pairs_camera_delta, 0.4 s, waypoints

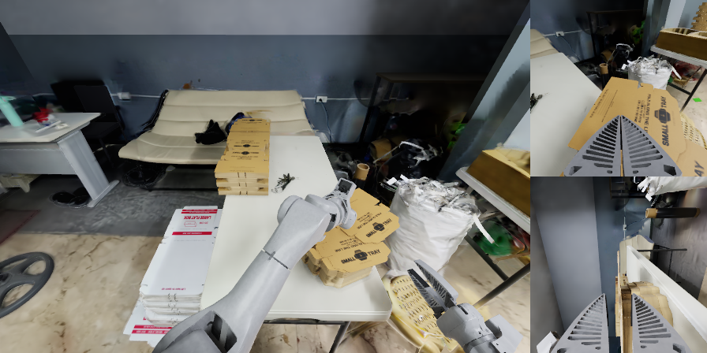R 445 272 626, -22 -57 79, 0 81 59, 41. L 283 114 737, 53 9 85, 77 38 -52, 0. Base. Camera 716, 0 -81 -59

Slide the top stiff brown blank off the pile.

R: position x=+0 y=+0 z=+0 rotation rx=+0.0 ry=+0.1 rz=+0.0 | L: position x=+7 y=+6 z=+14 rotation rx=-0.1 ry=+0.0 rz=+0.0 | base forward=+0 left=+0 turn_left=+0.0
